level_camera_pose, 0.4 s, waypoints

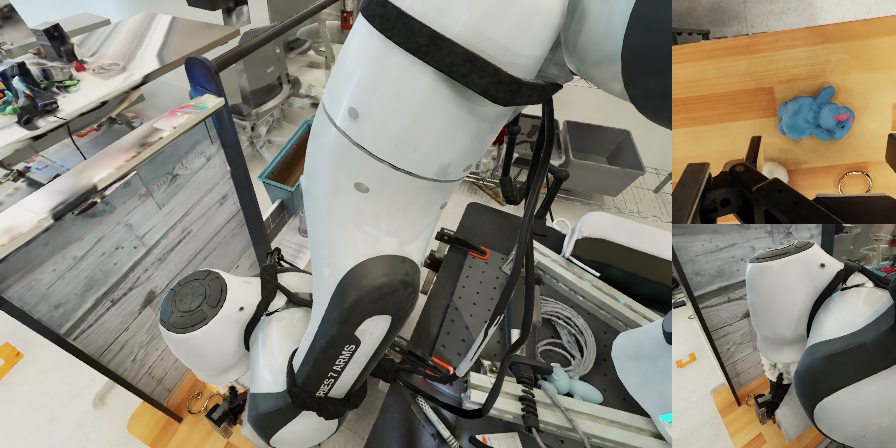R -136 632 168, 1 100 1, -52 2 -85, 89. Camera 807, 0 74 67, 100 0 0
R466658292501600501448502415089

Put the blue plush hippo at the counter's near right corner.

R468657292499600500447500415089
